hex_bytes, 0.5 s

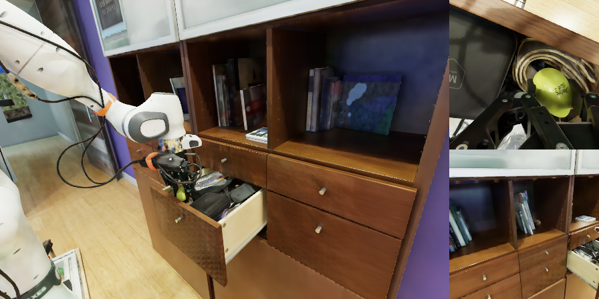R -179 410 656, 0 100 1, -93 0 36, 41. Camera 252, -3 36 93, 100 7 0

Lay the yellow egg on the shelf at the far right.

81275B605800800800FF5
